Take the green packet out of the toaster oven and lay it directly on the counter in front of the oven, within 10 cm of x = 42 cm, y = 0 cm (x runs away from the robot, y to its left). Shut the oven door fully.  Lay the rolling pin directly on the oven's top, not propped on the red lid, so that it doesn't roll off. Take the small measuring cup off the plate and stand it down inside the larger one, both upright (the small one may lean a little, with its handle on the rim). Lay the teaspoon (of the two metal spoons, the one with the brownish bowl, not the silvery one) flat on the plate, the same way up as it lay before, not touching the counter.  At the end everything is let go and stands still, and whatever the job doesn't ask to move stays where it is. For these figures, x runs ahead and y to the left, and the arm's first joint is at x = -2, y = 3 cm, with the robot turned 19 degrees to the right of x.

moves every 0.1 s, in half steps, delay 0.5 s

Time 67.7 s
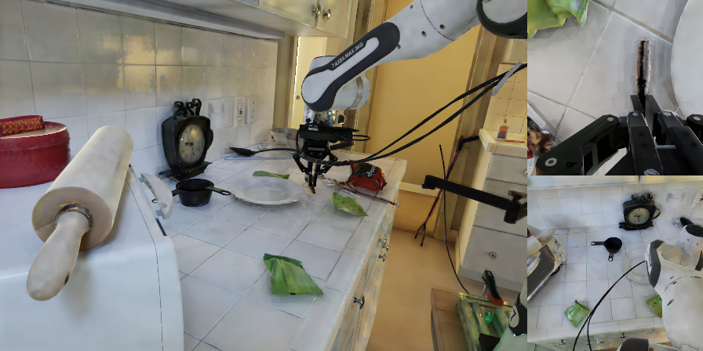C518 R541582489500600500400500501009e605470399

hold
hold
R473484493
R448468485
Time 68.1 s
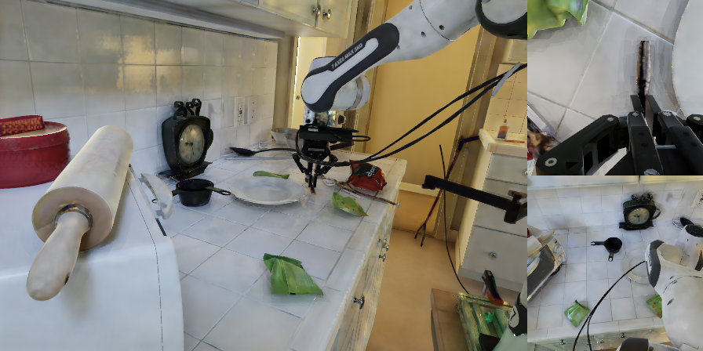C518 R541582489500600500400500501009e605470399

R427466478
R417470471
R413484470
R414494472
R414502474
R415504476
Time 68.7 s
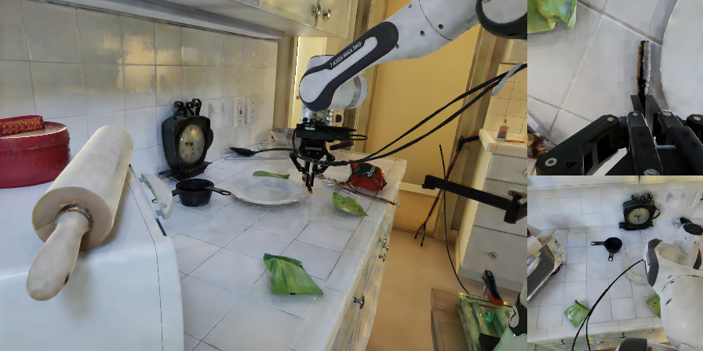C518 R539581488499600500400499501009e605470399

R419508477
R424510481
R438518484
R449524489
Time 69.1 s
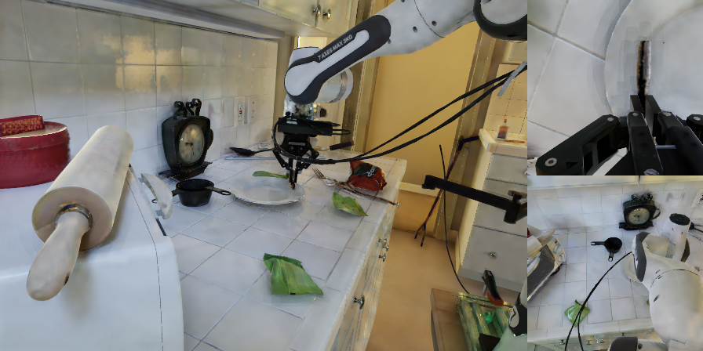C518 R524577482498600500400498501009e601471398

R468528496
R482528499
R489524503
R491518504
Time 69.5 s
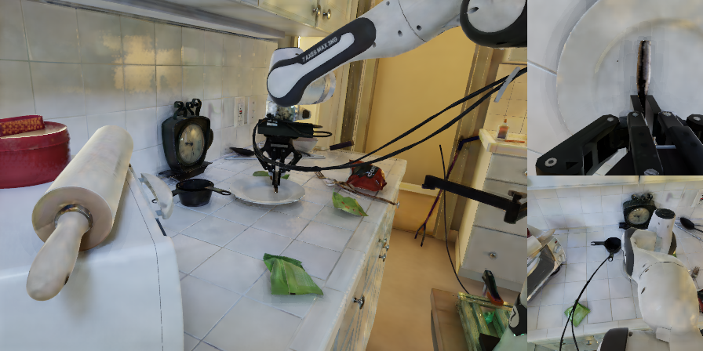C518 R514578479499600500400499501009e596474399

R489512503
R488508505
R488504505501500502523
R488504505501500502522
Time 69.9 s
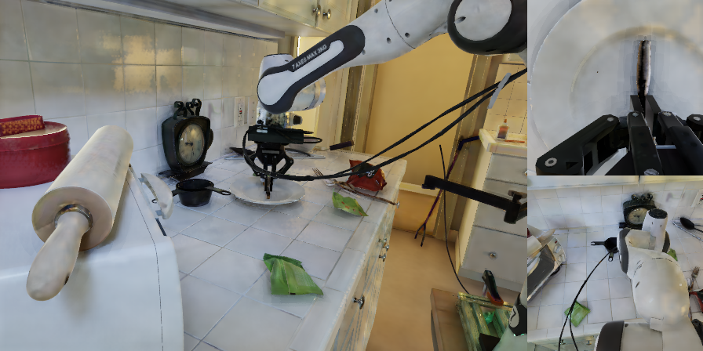C518 R509583477500600500400500501009e592477400

R488502505501500502521
R488502505501500502513
R491466504501500502540
R496434501501500502540
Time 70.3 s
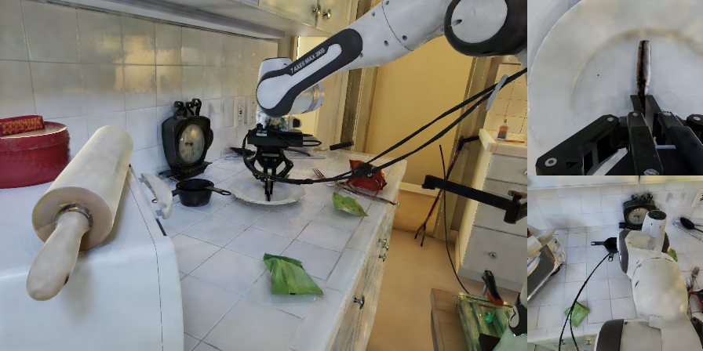C518 R509585477501600499400501501009e591477401

R519412488500500502540
R547398471498500500540
R572396458499500498540
R587400448499500498533
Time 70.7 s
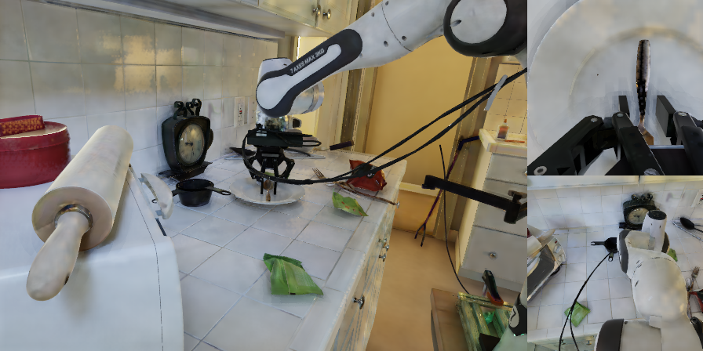C518 R509585477501600499400501501031e591477401

R574432451499500498525
R556462456497500497516
R539486467497500497507
R529502474
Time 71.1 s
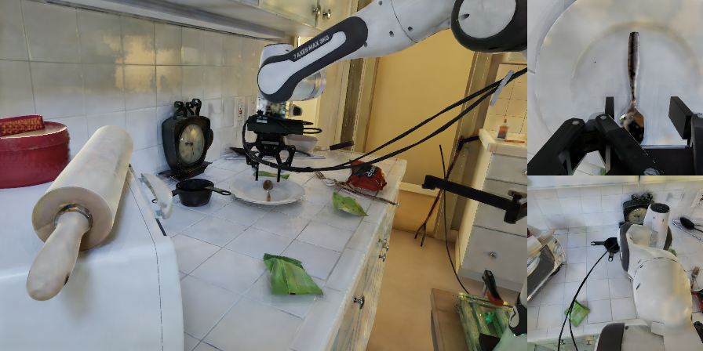C518 R508577478499600501400499501055e593476400

R524504479
R521502481
R517496484
R513492489
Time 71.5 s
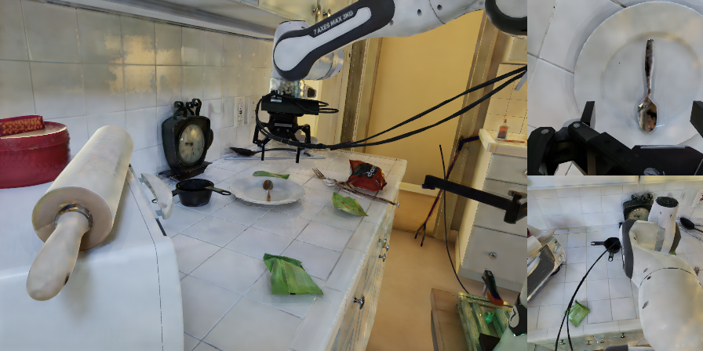C518 R515564475498600501400498501088e602470394

R508492492
R505494497
hold
hold
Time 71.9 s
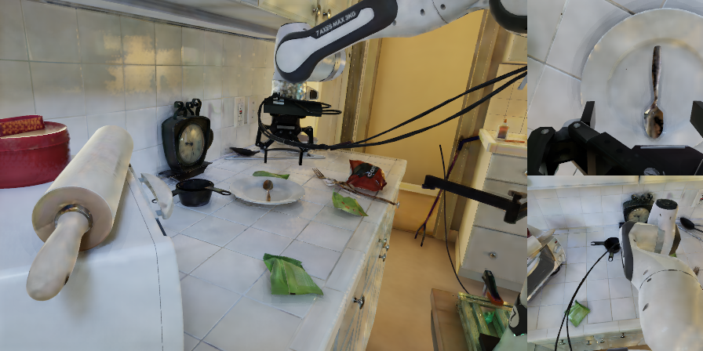C518 R517565473500600500400500501088e603469393

R497504503
R497504503
R497502503
R497502503
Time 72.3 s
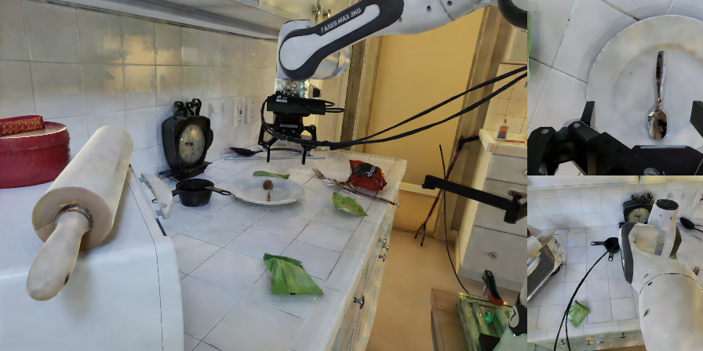C518 R519564471500600500400500501088e605468392

R497502503
R495502503
R495502503
R497502503
R497502503
R497502503
R495500503
R495500503
R495498503
R495498503
R497498503
hold
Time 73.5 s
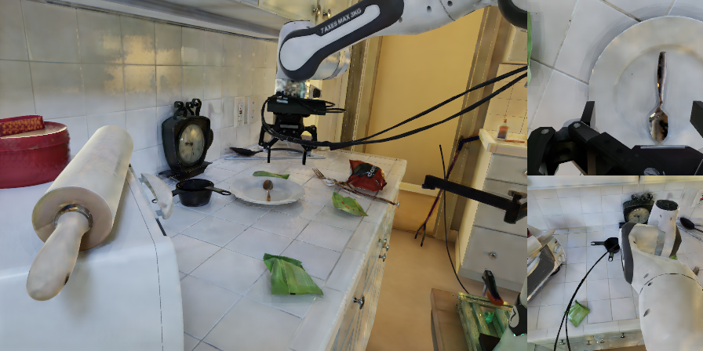C518 R519564471500600500400500501088e605468392

hold
hold
hold
hold
hold
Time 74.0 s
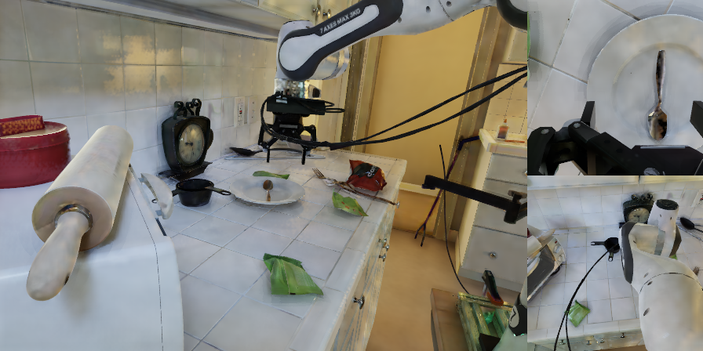C518 R519564472500600500400500501088e604468392

hold
hold
hold
hold
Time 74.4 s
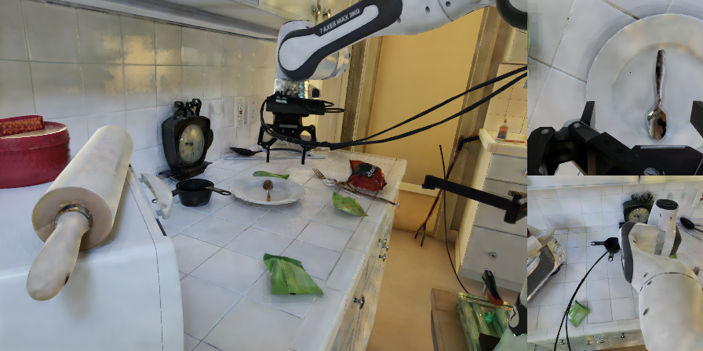C518 R519564472500600500400500501088e604468392

hold
hold
hold
hold
